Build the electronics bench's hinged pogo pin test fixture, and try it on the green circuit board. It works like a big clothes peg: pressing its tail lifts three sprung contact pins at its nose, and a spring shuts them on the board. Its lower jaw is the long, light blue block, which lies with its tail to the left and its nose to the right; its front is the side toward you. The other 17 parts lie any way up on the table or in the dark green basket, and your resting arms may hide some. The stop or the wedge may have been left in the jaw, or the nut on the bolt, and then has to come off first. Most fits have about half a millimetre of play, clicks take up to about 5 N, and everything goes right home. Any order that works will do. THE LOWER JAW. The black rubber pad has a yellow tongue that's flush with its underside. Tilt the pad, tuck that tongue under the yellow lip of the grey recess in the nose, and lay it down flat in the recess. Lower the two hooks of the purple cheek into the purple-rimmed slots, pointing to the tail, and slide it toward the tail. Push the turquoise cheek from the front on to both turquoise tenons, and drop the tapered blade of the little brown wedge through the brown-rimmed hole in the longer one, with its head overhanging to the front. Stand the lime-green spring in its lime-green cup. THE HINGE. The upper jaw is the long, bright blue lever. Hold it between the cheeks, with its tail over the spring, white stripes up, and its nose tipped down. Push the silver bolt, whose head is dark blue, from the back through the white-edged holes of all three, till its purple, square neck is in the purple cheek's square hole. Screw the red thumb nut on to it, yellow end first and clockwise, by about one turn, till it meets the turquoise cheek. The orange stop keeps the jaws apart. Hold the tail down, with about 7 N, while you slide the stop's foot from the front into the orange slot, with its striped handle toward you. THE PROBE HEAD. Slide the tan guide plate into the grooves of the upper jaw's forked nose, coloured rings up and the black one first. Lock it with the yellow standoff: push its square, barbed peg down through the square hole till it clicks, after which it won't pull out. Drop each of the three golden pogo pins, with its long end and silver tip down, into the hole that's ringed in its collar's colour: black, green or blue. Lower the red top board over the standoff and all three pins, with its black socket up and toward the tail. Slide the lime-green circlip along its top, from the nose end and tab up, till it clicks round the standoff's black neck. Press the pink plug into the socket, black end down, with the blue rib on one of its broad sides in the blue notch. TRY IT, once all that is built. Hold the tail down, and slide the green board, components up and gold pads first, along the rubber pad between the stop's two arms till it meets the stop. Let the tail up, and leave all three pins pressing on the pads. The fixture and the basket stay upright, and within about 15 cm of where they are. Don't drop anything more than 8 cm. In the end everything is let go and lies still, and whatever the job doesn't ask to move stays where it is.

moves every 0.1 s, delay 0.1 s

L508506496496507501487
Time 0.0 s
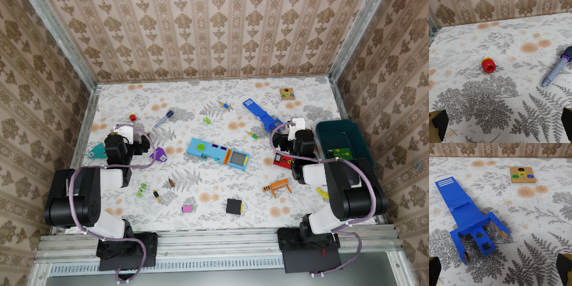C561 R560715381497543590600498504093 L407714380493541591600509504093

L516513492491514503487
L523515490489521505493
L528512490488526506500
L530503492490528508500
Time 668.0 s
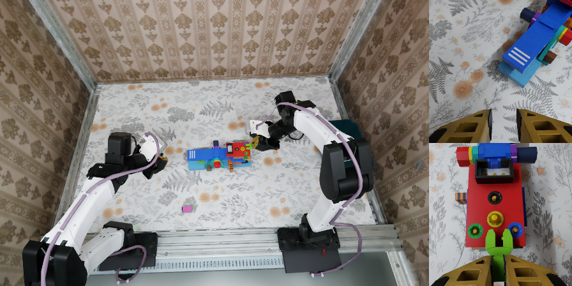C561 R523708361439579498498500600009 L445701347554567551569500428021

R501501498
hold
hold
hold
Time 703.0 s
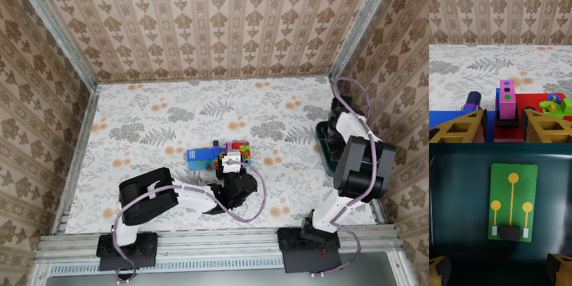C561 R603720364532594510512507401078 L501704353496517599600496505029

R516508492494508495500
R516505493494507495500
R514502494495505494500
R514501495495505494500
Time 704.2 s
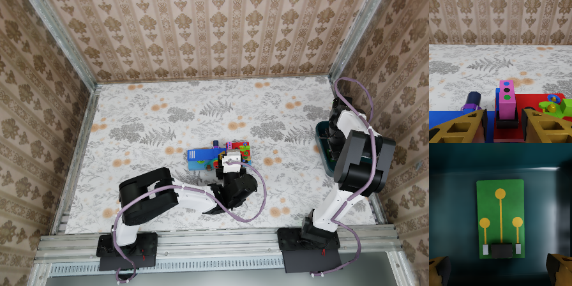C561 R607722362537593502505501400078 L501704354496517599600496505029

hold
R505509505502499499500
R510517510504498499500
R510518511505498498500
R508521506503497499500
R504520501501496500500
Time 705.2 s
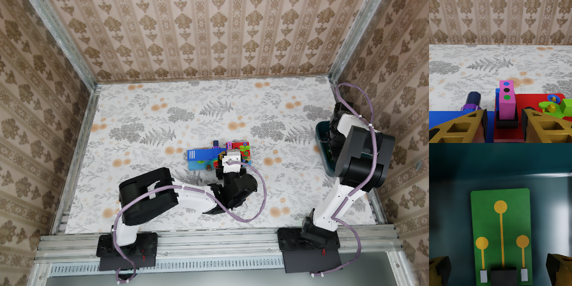C561 R611730363537593502503501400078 L501704354496517599600496505029

R502514498499497501500
R502515497499497501500
R500513497499497501500
R499512498499496501500
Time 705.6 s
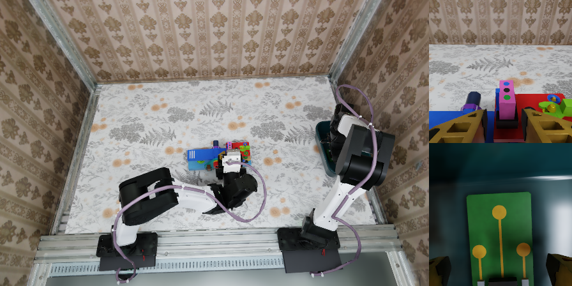C561 R612732362537593501502500400078 L501704354496517599600496505029

R499512498499496501500
R499511498499496501500
R499510498499496501500
R498508499500496501500
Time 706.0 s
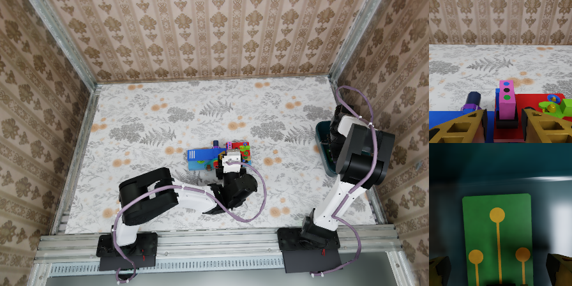C561 R612733362537593501503500400078 L501704354496517599600496505029

R498507499500497500500
R497507499500497501500
R497507499500497501500
R498506499500497501500
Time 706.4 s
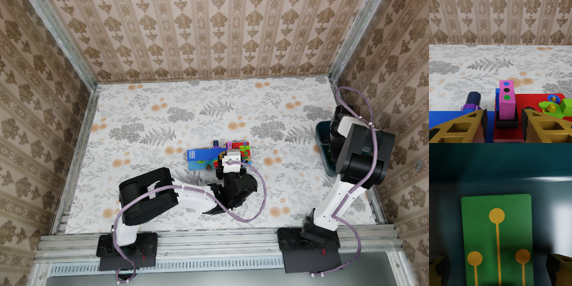C561 R612734362537593501504499400078 L501704354496517599600496505029

R498504501
R499502502
R499501502
R498501501
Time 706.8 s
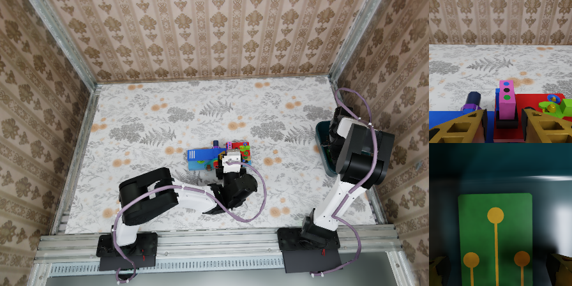C561 R612734362537593502506500400078 L501704354496517599600496505029

R498501500
hold
hold
hold
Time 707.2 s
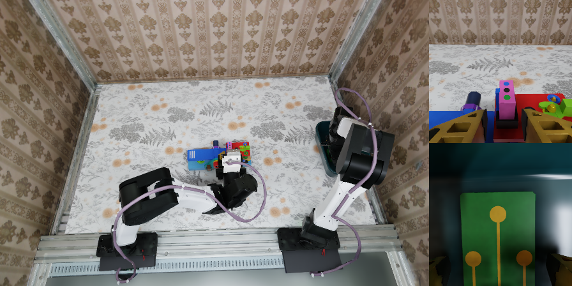C561 R612735362537593502506500400078 L501704354496517599600496505029

R499500499499500500463
R499500499499500500462
R500500499500500500480
R500500499500500500488
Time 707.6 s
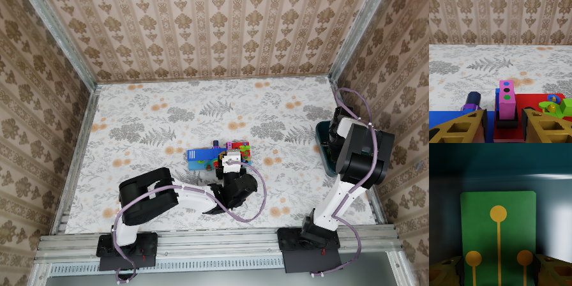C561 R612735362537593503506501400053 L501704354496517599600496505029

R500500499500500500488
R500500499500500500488
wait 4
R497489492496500501490
R494478485493500503490
R494467485493500503490
R496455489495500502490
R500446504502498500490
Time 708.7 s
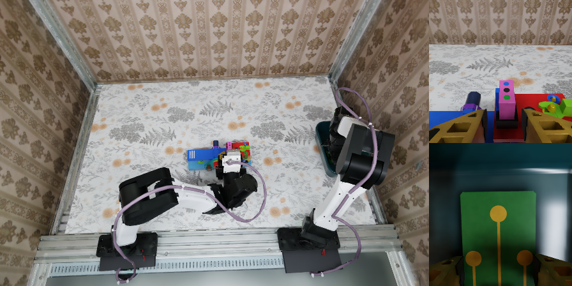C561 R610732358534594495506493400053 L501704354496517599600496505029

R504440516508495498490
R499447517508489498490
R493455513506484499490
R486460511504479500490
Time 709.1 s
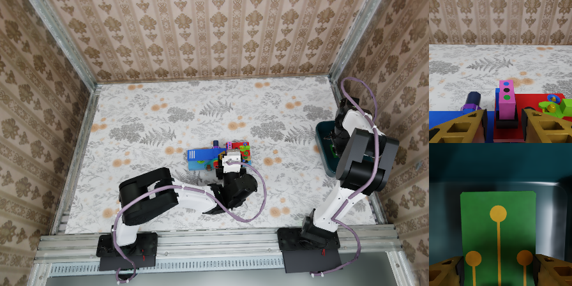C561 R611721361534594502513497401053 L501704354496517599600496505029

R482461513504476499490
R478462516505473499490
R474464518506472499490
R472469517505471499490
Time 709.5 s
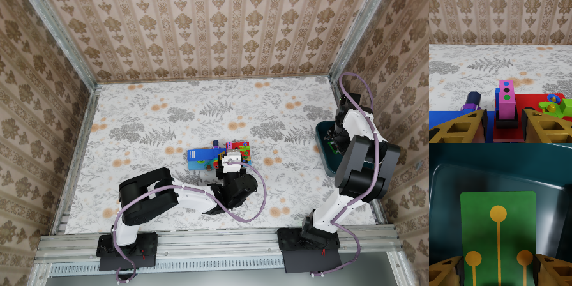C561 R606715364532594511535499406053 L501704354496517599600496505029

R471473516505472499490
R468478516505472499490
R466480516505472499490
R465482517506471499490
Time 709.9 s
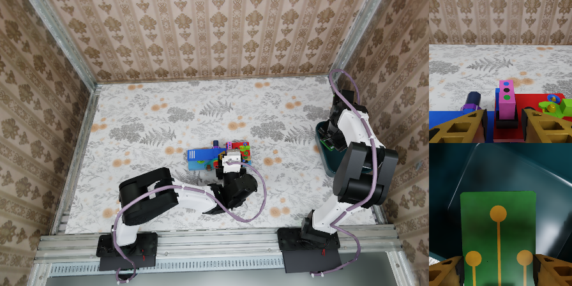C561 R597712366527595518558498418053 L501704354496517599600496505029

R465482520507471499490
R465483522508471499490
R465484524509472499490
R464485524510472499490
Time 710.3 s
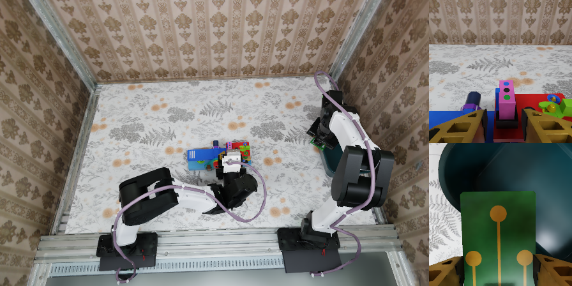C561 R587713369521595523578498437053 L501704354496517599600496505029

R463486524510472499490
R462486525511471500490
R462487526511471500490
R462489525511471501490
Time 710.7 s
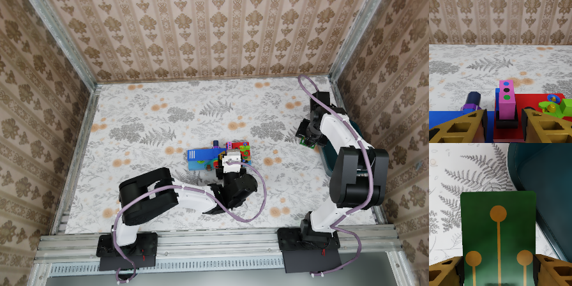C561 R577715372513595528592499460053 L501704354496517599600496505029

R462491525511471501490
R462494525510471501490
R462497525510470501490
R463502525509470501490
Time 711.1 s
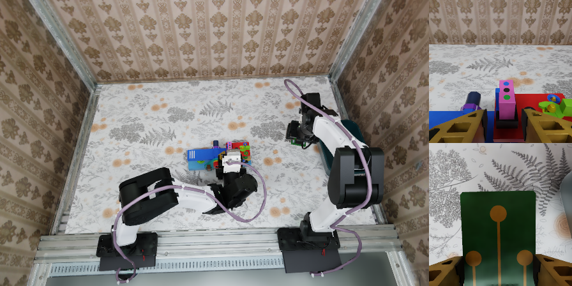C561 R568716375505594534599501485053 L501704354496517599600496505029

R464508524508470501490
R467514521506471501490
R468515519506472501490
R472514517506474501490
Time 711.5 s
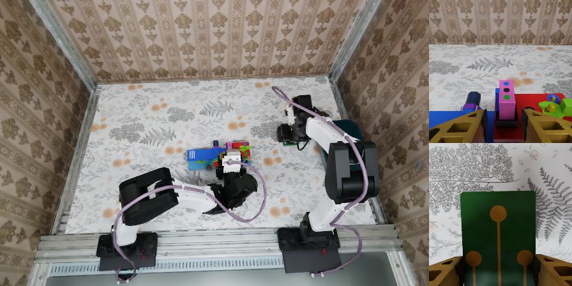C561 R560723377496594534599501511053 L501704354496517599600496505029

R475513516506476501490
R479510517507481501490
R482507518507484501490
R484507516507488502490
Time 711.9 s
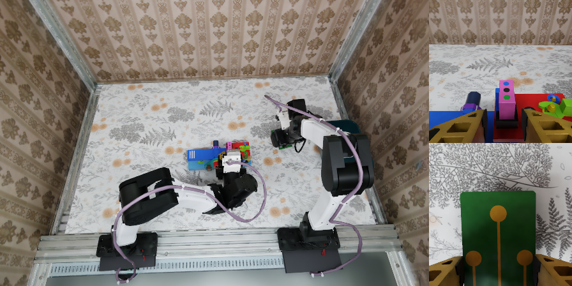C561 R557730378491594532596500528053 L501704354496517599600496505029

R486506514506490502490
R487503512505493502490
R488501511505495502490
R488500510504496503490
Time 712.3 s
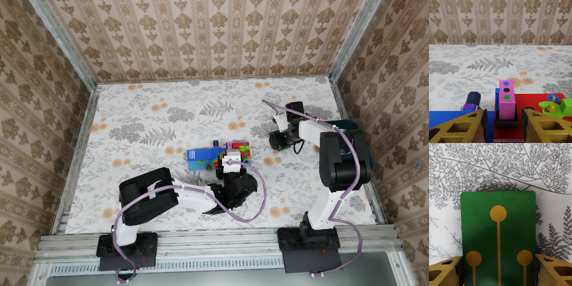C561 R556733379490594532594499533053 L501704354496517599600496505029

R489501509504496503490
R489501509504496503490
R489501510504497503490
R489501510504497503490
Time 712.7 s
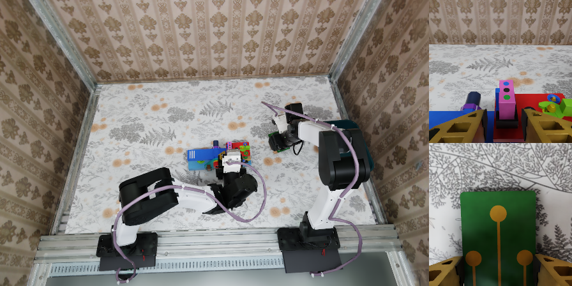C561 R556735379489594532594500534053 L501704354496517599600496505029

R490502509504497502490
R490501507503497502490
R490501506502497502490
R491501505502497502490
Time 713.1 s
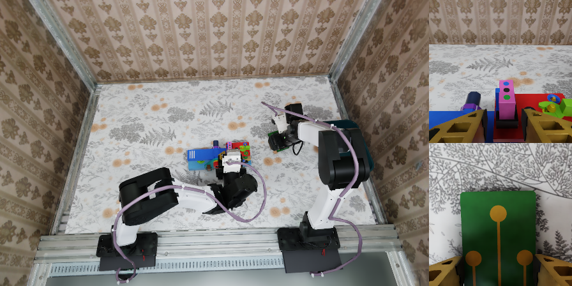C561 R556735379488594533594500534053 L501704354496517599600496505029

R491501505502497502490
R491501505502497502490
R491501505501497502490
R491500504501498502490
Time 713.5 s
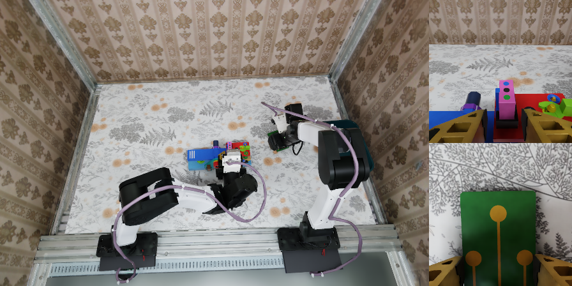C561 R555736380488593534594500535053 L501704354496517599600496505029

R492500503
R493500503
R494500503
R495500503
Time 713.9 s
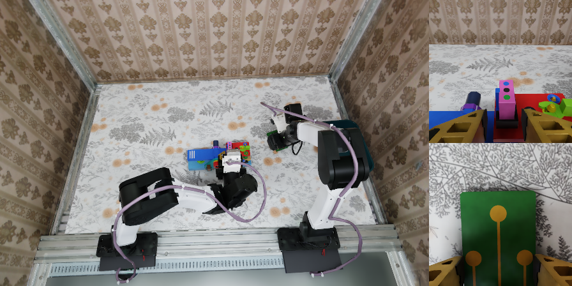C561 R555735380488593534594500535053 L501704354496517599600496505029

R495500503
R499500501500500501522
R502500500500501500522
R502500500500501500515
R503500498
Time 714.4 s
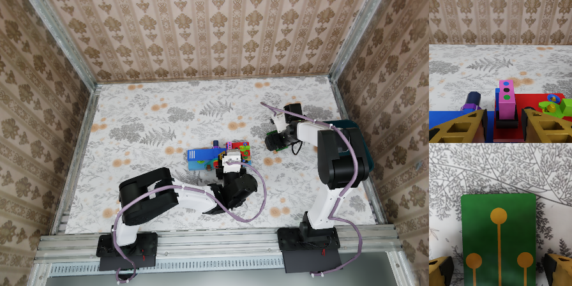C561 R554736380487593534593500535074 L501704354496517599600496505029

R502493506507500502500
R501486513515500505500
R502482512520500506500
R500500500500500500500
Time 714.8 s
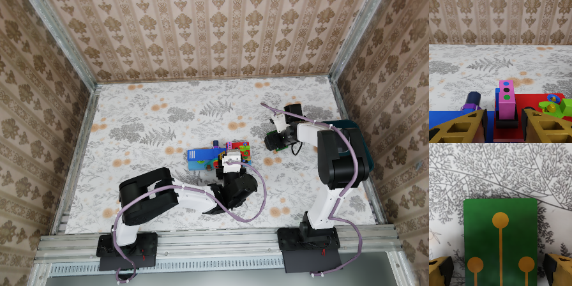C561 R554736381485591538593500536074 L501704354496517599600496505029

R500500500500500500500
R501500501496500499500
R503500497497501499500
R504500496497501499500
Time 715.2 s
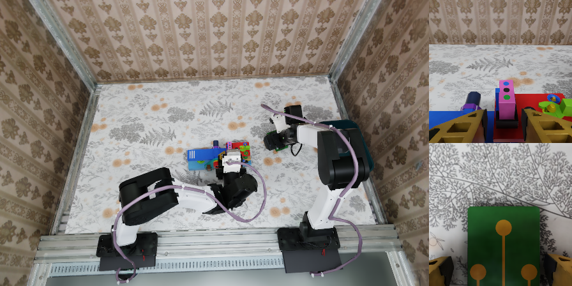C561 R553736382484590540593500537074 L501704354496517599600496505029

R504500496497501499500
R503493499499501499500
R502486502500501500500
R502483503
R502480504
R500475514507501501500
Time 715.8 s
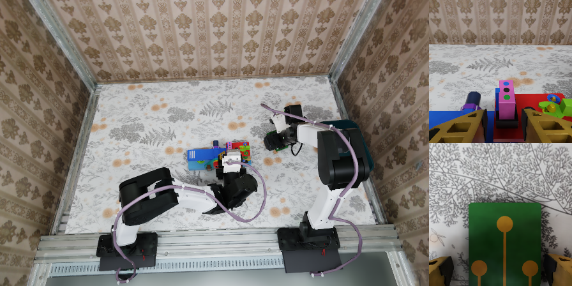C561 R553735381484591537593501537074 L501704354496517599600496505029

R499470523512501502500
R501471520516501503500
R503472517519501504500
R505472512522501505500
